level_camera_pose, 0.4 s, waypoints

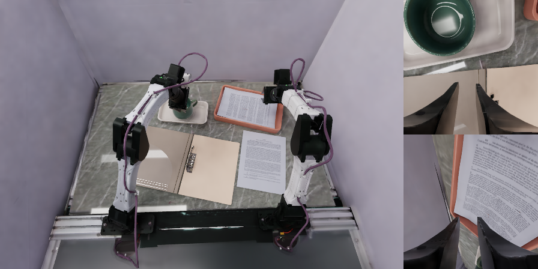R 312 824 740, 12 78 62, 0 62 -78, 25. L -84 815 652, 23 88 42, 96 -13 -25, 24. Camera 957, 1 85 53, 100 -1 0
R578706435512578562500562422025 L479704413523588542596487475024

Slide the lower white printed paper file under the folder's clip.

R564708401500592538550533420026 L461706384504599514598499480024
